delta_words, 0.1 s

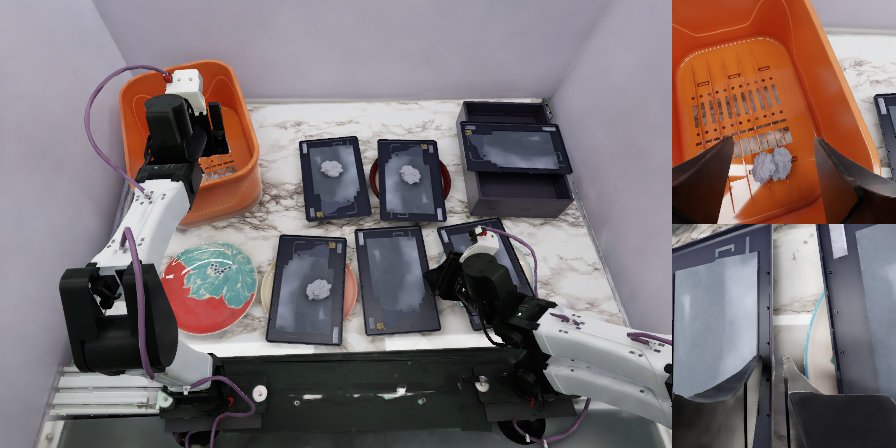R 214 811 335, -31 55 78, 91 42 7, 18. L -268 624 570, -6 35 93, 100 0 7, 65. Camera 851, 0 87 49, 100 0 0

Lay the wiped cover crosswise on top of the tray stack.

R right 1 down 3 near 2 tipnear 1 tipright 1 open 1 L up 1 away 1 tipaway 0 open 1
